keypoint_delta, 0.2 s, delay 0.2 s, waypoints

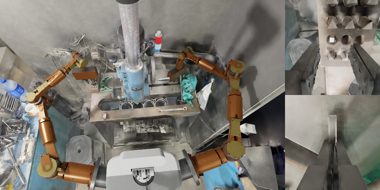R 246 1072 739, -1 100 -1, 80 1 60, 0. L -406 985 670, 0 100 0, 100 0 8, 24. Camera 1084, -1 87 49, 100 1 0

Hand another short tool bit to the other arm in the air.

R501491499500500500500500501 L500500500505500501496500500
